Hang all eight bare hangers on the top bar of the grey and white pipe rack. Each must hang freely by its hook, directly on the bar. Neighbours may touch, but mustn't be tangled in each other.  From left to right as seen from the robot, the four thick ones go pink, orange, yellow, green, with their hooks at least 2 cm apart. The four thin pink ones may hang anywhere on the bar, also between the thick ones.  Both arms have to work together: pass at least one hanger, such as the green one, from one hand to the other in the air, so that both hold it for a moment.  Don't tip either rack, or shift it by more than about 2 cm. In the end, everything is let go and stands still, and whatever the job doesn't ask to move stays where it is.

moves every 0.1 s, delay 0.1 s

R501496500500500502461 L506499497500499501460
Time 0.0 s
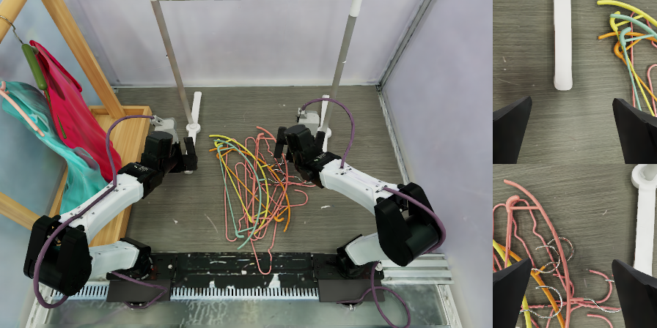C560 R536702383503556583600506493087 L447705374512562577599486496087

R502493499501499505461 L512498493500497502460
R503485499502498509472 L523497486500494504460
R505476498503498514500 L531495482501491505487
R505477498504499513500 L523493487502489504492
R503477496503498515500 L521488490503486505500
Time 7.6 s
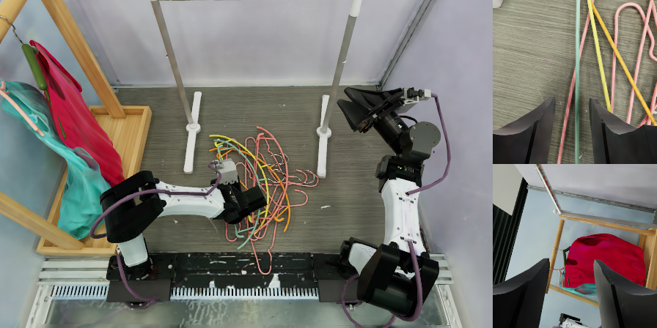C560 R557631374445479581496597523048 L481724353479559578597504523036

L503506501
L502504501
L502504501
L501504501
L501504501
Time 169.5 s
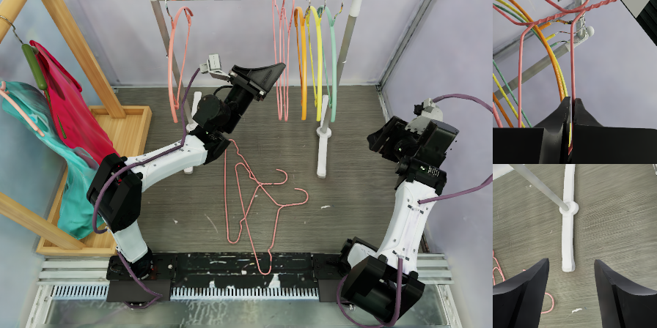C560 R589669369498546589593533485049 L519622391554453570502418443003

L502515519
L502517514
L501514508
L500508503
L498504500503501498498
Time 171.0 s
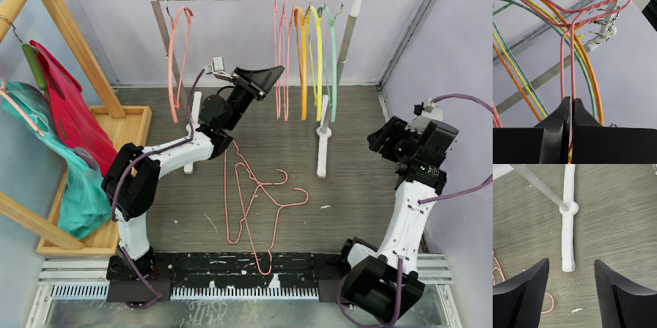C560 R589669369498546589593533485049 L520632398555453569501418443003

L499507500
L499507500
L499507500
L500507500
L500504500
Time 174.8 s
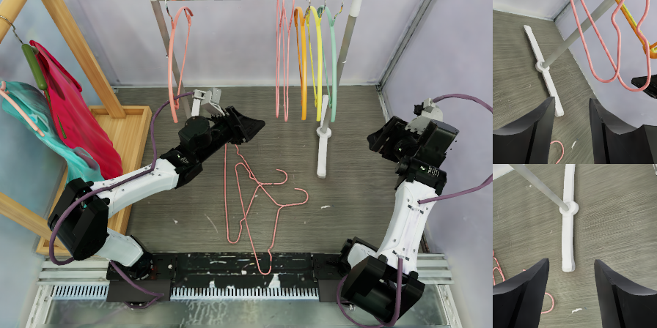C560 R589669369498546589593533485049 L507664379569504573556433451036

L492528483499494521500
L493531481499494523500
L491532481499493524500
L491525485500494520500
L491529483500494521500
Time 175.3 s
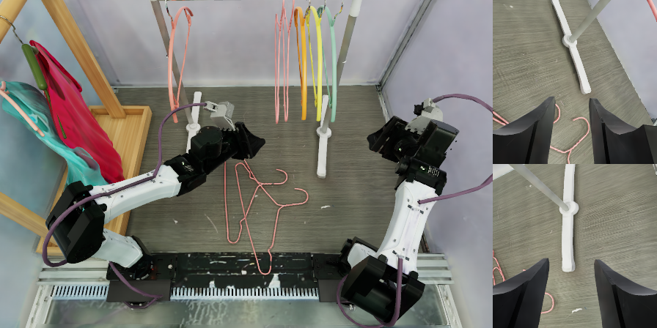C560 R589669369498546589593533485049 L507676372563523574572447455036

L489532483500494523500
L490529485500494521500
L491535483500494522500
L490541484499493523500
L490543486499493523500
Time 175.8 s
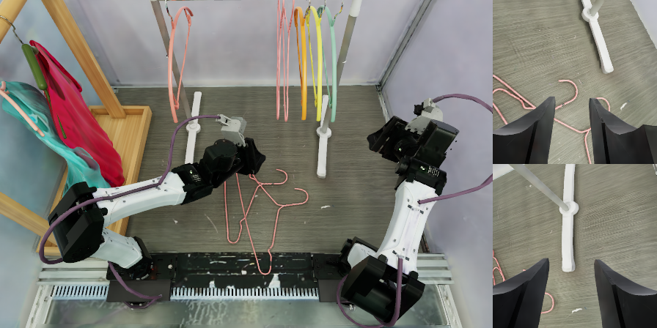C560 R589669369498546589593533485049 L508686365555536575582462457036

L490547484498494523500
L488547485499494523500
L488546485500494522500
L488535489500494518500
L488531492501495515500
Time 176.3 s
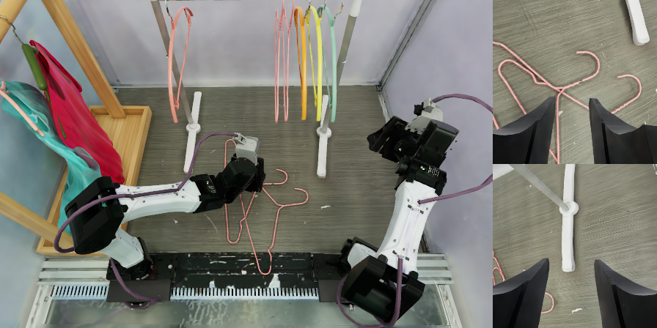C560 R589669369498546589593533485049 L508703358544550574590481460036

L488525496502495512500
L490524497502495510500
L492521496502496509500
L495515498502496506500
L496510500503496503500
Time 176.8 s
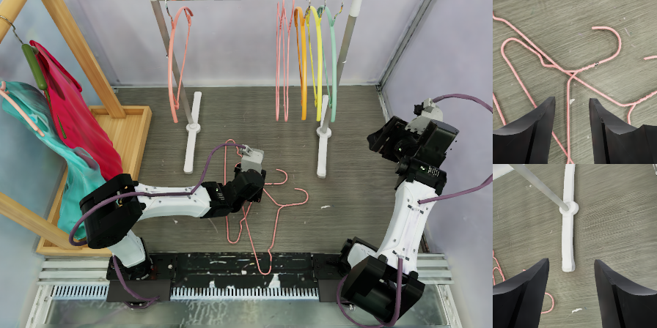C560 R589669369498546589593533485049 L506713356536556574592491462036

L497508501503496502500
L496508500503496502500
L497504500503497502500
L498503500503497501500
L498504501503497501500
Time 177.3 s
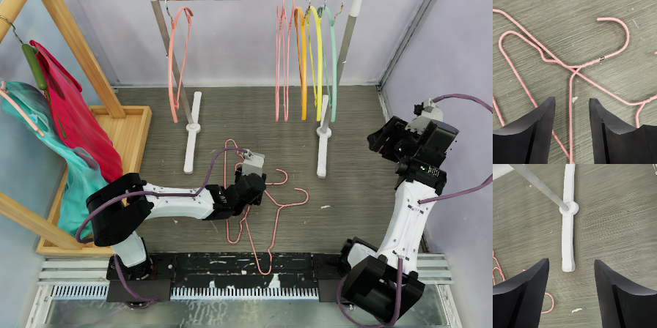C560 R589669369498546589593533485049 L505717355534558574592494462036

L497504501503497501500
L497504501503497501500
L497501501503497501500
L498498501503497501500
L498498501503497501500
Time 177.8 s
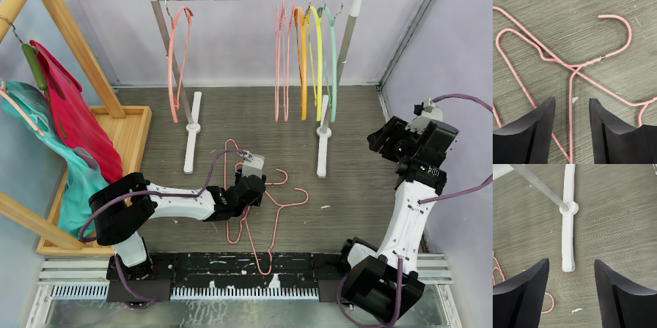C560 R589669369498546589593533485049 L505719355534557574592494462036

L497498501503497501500
L497498501502497501500
L497498501502497501500
L497498500502497502500
L497498500502497502500
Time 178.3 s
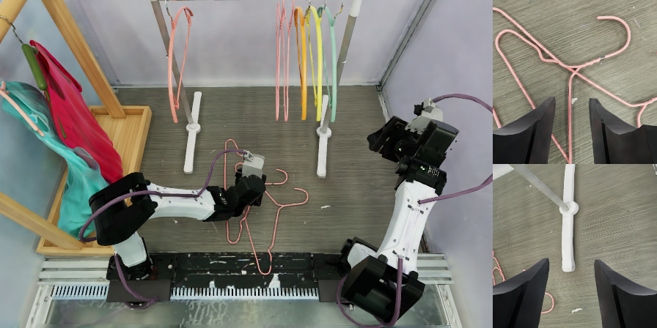C560 R589669369498546589593533485049 L506719355534557575592494462036

L497498500502497502500
L497498500502497502500
L497498500502497502500
L497499501502497501500
L497499501501497501500
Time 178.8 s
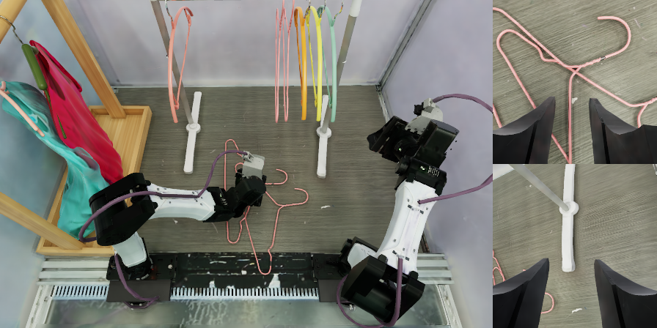C560 R589669369498546589593533485049 L505719355533556576593495463036

L498499502
L498500501
hold
hold
hold
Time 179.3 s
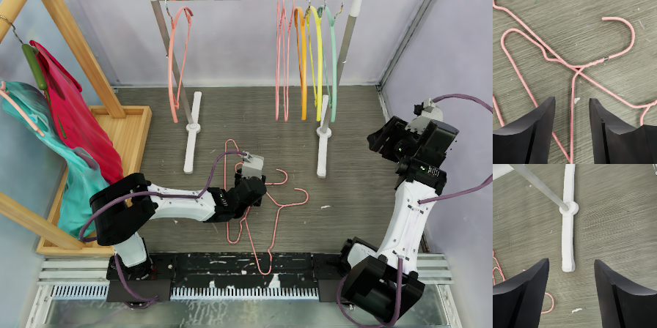C560 R589669369498546589593533485049 L505719355532556577593495465036

hold
hold
hold
L501498501
L501498501
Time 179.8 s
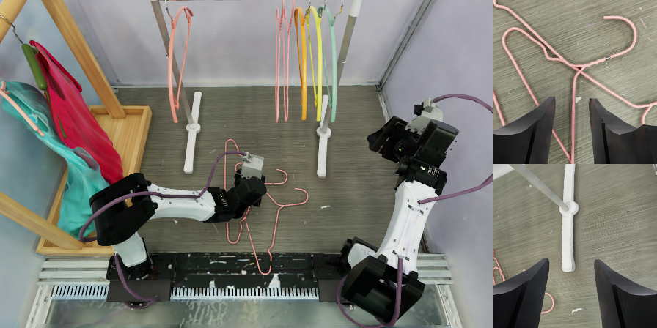C560 R589669369498546589593533485049 L504719355531556577594496465036

L502498501
L502497501
L502497501
L503508501
L504516501
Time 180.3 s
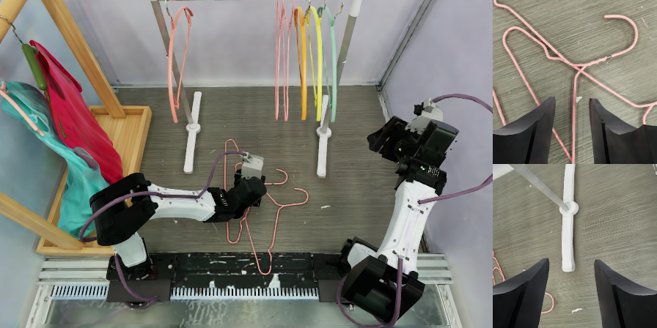C560 R589669369498546589593533485049 L504719355531557576594496465036

L504522501
L504520500
L502516500501501497500
L502512500502501497500
L502510500502501497500
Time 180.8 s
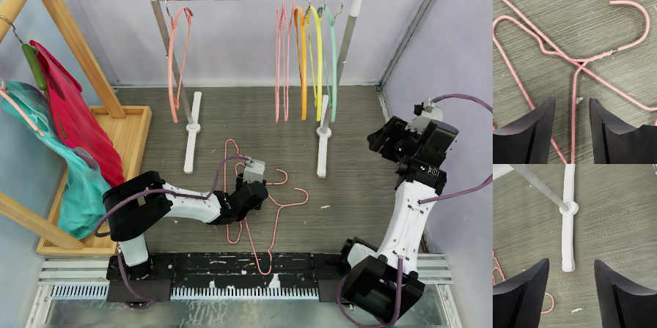C560 R589669369498546589593533485049 L505727355530558576594498465036

L502510500501501497500
L501508500
L501508500
L501508500
L500509500
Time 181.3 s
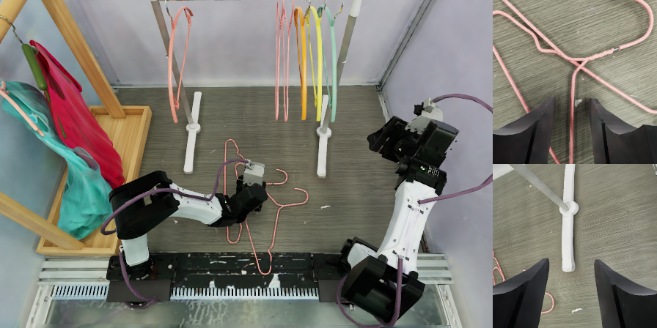C560 R589669369498546589593533485049 L505730355531557576594496465036

L499507499
L498506499
L497506498
L497506498
L497506498
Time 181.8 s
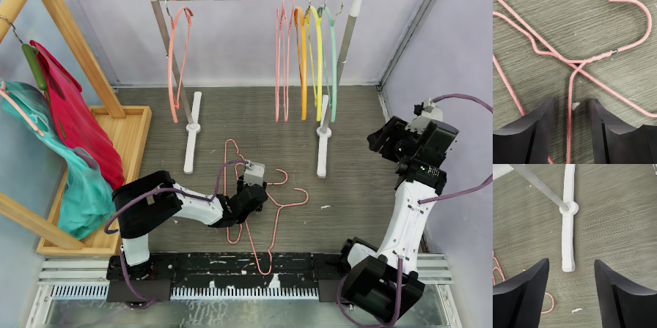C560 R589669369498546589593533485049 L506731356531555577594495465036

L496506497
L496506497
L496506498
L496506497
L496506497
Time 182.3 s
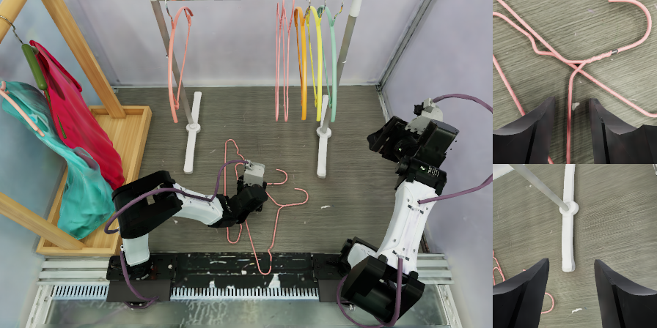C560 R589669369498546589593533485049 L506731356531555577594495465036

L496506497
L496506498
L496506497
L497506497
L496506497
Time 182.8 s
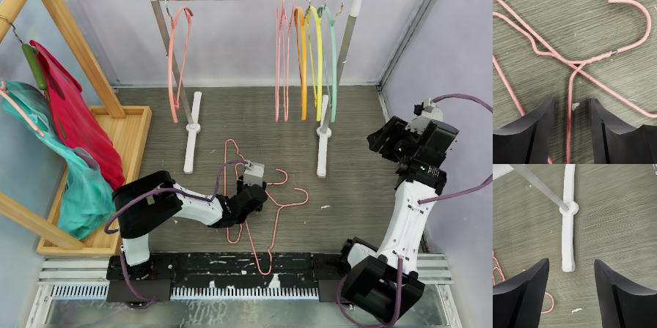C560 R589669369498546589593533485049 L506731356532555577594494466036

L496506497
L496506497
L496506497
L496506497
L497506497
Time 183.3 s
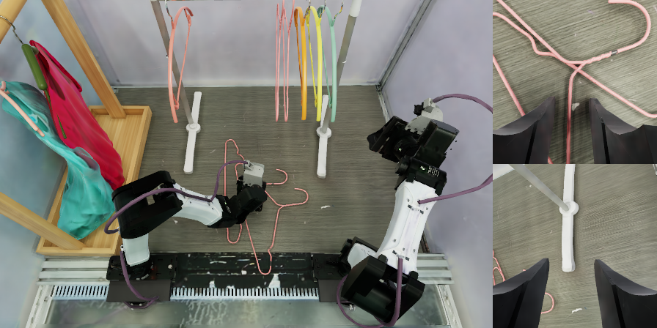C560 R589669369498546589593533485049 L506731356532554578594494466036

L497506497
L497506497499501503500
L497506497499501503500
L496506497499501503464
L496506497499501503464
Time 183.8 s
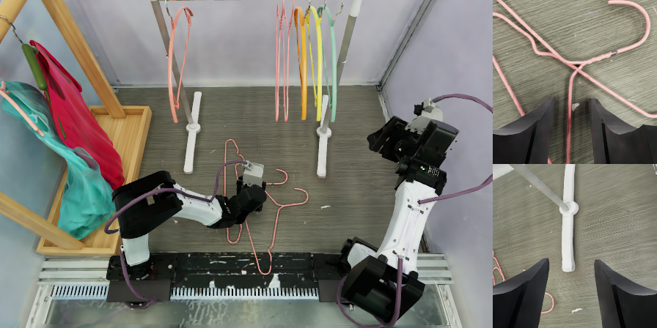C560 R589669369498546589593533485049 L506731356532554578594494466030

L497505497498501502476
L499505497
L499505497
L499505497
L500494499499501501498
L502484500500500500498
L502469500500500499498
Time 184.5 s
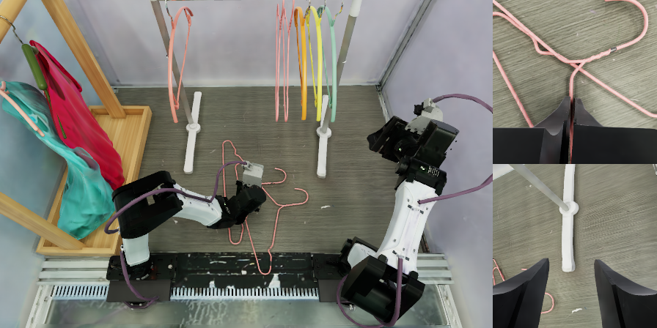C560 R589669369498546589593533485049 L505731356532554578594495466003

L502454500
L507435497502502491498
L514420496505504483498
L517421493507506476498
L517429489508507473498
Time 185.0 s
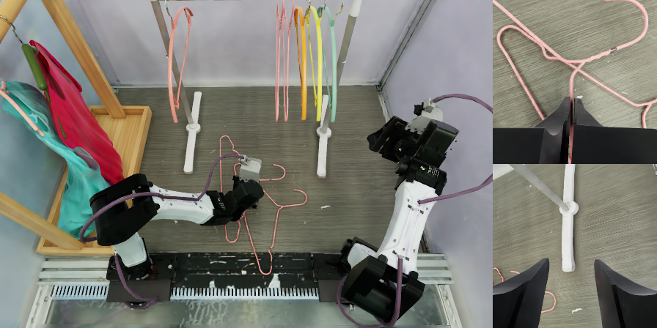C560 R589669369498546589593533485049 L504718354534553578593492464003

L514447488507507475498
L514457488507506477498
L515463494506504481498
L515466498505503484498
L513469501504502487498
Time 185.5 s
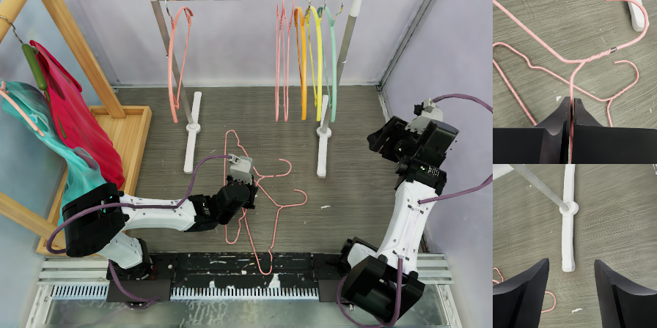C560 R589669369498546589593533485049 L506707350548541578588478458003

L510472502503501489498
L509474501503501490498
L508474501503501490498
L508475502503501490498
L508474502503501490498
L508475502503501490498
L507475502503500491498
